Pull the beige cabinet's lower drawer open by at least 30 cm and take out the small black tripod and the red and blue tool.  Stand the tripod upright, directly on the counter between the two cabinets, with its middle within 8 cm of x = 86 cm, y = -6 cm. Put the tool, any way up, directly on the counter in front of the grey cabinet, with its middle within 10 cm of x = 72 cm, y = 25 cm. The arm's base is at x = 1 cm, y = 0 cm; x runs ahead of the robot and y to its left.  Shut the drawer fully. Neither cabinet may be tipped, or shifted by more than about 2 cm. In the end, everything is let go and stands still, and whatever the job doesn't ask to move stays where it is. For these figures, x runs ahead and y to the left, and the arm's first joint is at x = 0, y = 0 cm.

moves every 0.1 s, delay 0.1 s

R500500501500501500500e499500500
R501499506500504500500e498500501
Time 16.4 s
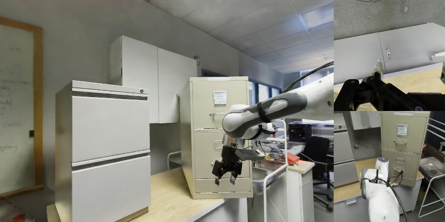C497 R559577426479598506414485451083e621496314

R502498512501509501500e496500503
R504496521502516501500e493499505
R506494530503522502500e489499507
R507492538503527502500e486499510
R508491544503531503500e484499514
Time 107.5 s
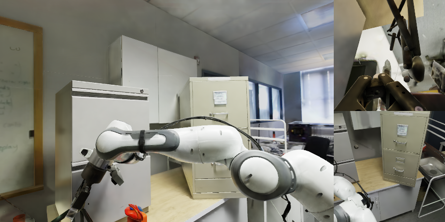C497 R414581392452585480539500408052e555537355

R499501500500499501460
R500501501500500500460
R501501501500500500467
R501502501500500500469
R501502501500500500469
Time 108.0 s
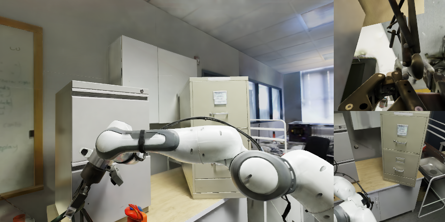C497 R414581391451585479540500408032e555537355

R501502501500500500469
R501502501
R501502501
R501502501
R501502501
R501502501
R501502501
R501502501
R501502501
R501502501
R501502501
R501502501
R501502501
R501502501
R501502501
R501501501
R501501501
R501501501
R502488500
R502474499
R505457498501502500490
R508440495502503500490
R513424490503506502490
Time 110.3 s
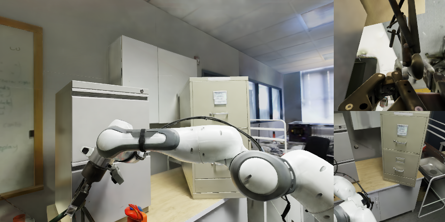C497 R414577393450584479540501408032e556535355

R518414485503510502490
R518430485502509500490
R522432483503510500490
R524433484503512500490
R527428484504514501490
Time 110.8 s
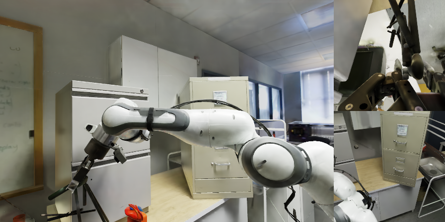C497 R418555390446583486532505405032e561526351

R528420483505515502490
R523437485504511501490
R517457487503508500490
R511477490501505500490
R506489492501504499490
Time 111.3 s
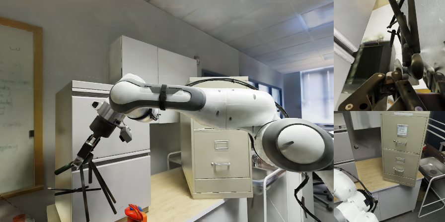C497 R424537388443582495522509403032e567517346

R504490493500503499490
R503487492500503500490
R502484492
R502486493
R502492494
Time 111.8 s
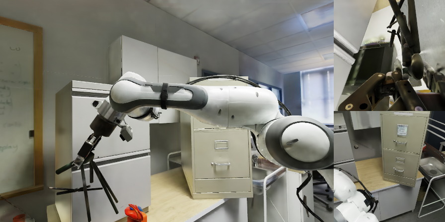C497 R425535387443582497519510402032e568515345

R501498497
R501503499
R500505501
R500504501
R500502501
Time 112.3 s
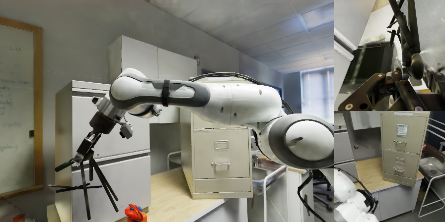C497 R425535386443582497519510402032e569515344

hold
hold
hold
hold
hold
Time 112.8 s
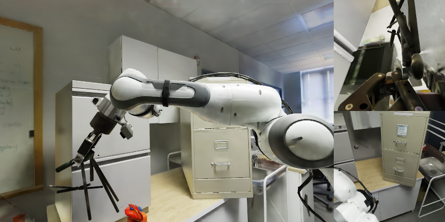C497 R425535386443582497519509402032e569515344

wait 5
R499499501
R510499510500504500490
R522499520500508500490
R533499528499512500490
R532498523499511500490
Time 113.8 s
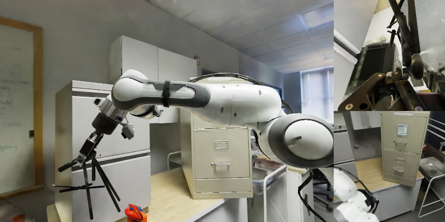C497 R428535391443582499516509402032e571514345

R537498521499512500490
R540498520498513501490
R544499522498515501490
R538500518498513501490
R541500520498514501490
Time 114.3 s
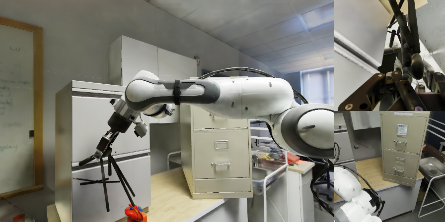C497 R439535401444583506503509400032e579508343

R542500521498515501490
R545500525497516501490
R538500519498513501490
R539499520498513502490
R540499521497514502490
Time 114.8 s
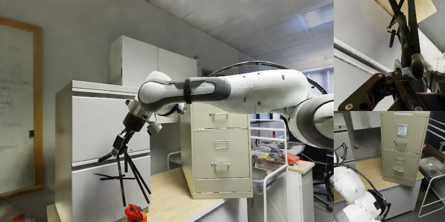C497 R451535410446583513489508401032e586504340

R544499524497516502490
R538499519497513502490
R538498520498513503490
R539498521498514503490
R543498525498516503490
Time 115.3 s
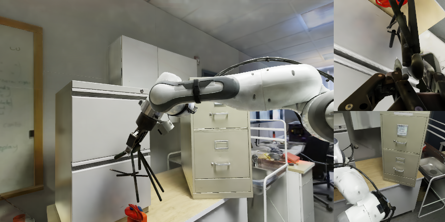C497 R462535419448583519475507403032e592501338

R537498519498513502490
R538498520498513502490
R539498522498514502490
R542498525498516503490
R536498521498513503490
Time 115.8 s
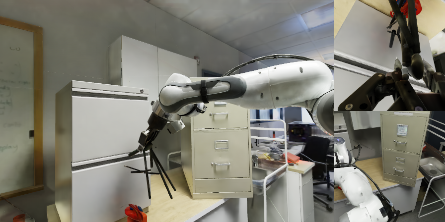C497 R474535429451584525462505408032e596500336

R537498522499513502490
R539497522499514502490
R542497526499516502490
R536497521499513502490
R538498523500514502490
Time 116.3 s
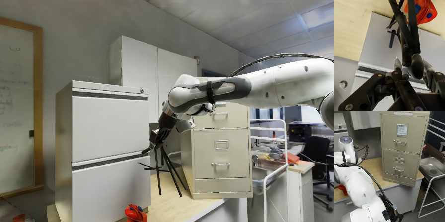C497 R486535438454584529449503414032e599499335

R539498524500514501490
R543498527500516501490
R536498522500513501490
R535500525500513501490
R534502528500514501490
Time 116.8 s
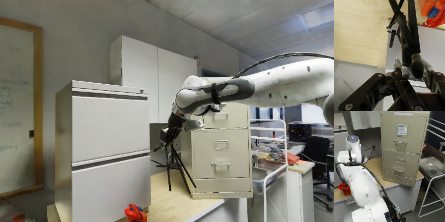C497 R497535448459584534438502421032e601498335

R536504533499515501490
R529504527500512501490
R522508532500511502490
R516513537500511502490
R513517544500511502490
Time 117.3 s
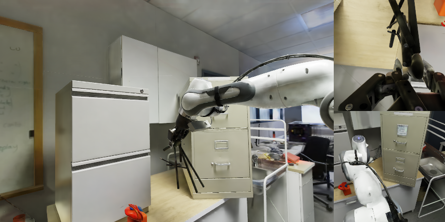C497 R507538457463585538429501430032e601499337

R509513538500509501490
R501514540500508501490
R495515542501507502490
R490518545501506502490
R491514539501505502490
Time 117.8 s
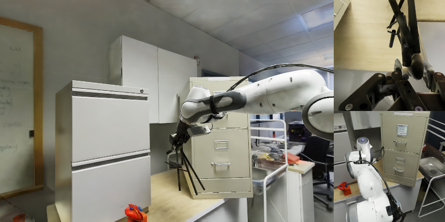C497 R509546469466585540424500435032e598502345

R489516540501504501490
R486517541501503501490
R482519543501503501490
R485515537502503502490
R483518538502503502490
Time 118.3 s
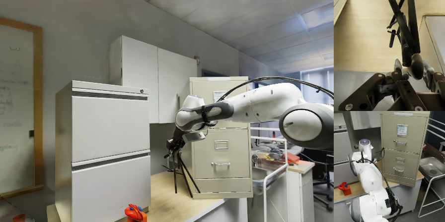C497 R504554481467585540423500436032e593508355

R483520538502503501490
R481522540501503501490
R484516533502503501490
R483520531501503501490
R483523529502502501490
